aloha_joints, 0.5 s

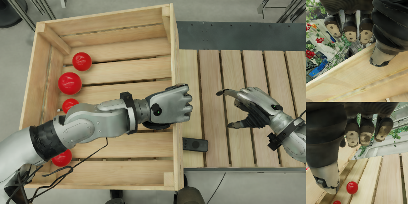R joints 3 -88 27 3 11 -37 -15, 255 -240 444, 5 50 -86, -96 -20 -18, 66, tips -14 -65 137, -15 -152 136, 3 -89 86, 15 -87 85, 32 -94 83. L joints -87 38 -74 -4 46 -19 -6, 276 -112 481, 36 -27 -89, -14 -96 23, 7, tips 2 89 130, 0 111 132, 9 87 86, 22 90 85, 38 96 78. Camera 138 -24 986, 29 -7 -95, -15 -99 3
[-1.519, 0.671, -1.293, -0.069, 0.810, -0.331, -0.101, 0.08, 0.002, 0.089, 0.130, 0.000, 0.111, 0.132, 0.009, 0.087, 0.086, 0.022, 0.090, 0.085, 0.038, 0.096, 0.078, 0.061, -1.533, 0.465, 0.056, 0.184, -0.646, -0.261, 0.71, -0.014, -0.065, 0.137, -0.015, -0.152, 0.136, 0.003, -0.089, 0.086, 0.015, -0.087, 0.085, 0.032, -0.094, 0.083]

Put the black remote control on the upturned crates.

[-1.539, 0.768, -1.208, -0.104, 0.747, -0.354, -0.041, 0.00, 0.002, 0.089, 0.130, 0.000, 0.112, 0.132, 0.009, 0.087, 0.086, 0.022, 0.090, 0.085, 0.038, 0.096, 0.078, 0.177, -1.552, 0.460, 0.028, 0.096, -0.746, -0.384, 0.63, -0.014, -0.067, 0.137, -0.014, -0.150, 0.137, 0.003, -0.089, 0.086, 0.015, -0.088, 0.085, 0.032, -0.094, 0.083]
